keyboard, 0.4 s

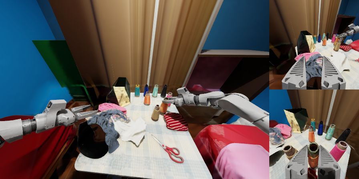R 287 478 533, -51 58 63, 78 0 63, 49. L -293 399 353, 49 46 74, 83 0 -55, 76. Base. Camera 658, 0 56 83, 100 0 0

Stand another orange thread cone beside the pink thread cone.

R> r2 x7
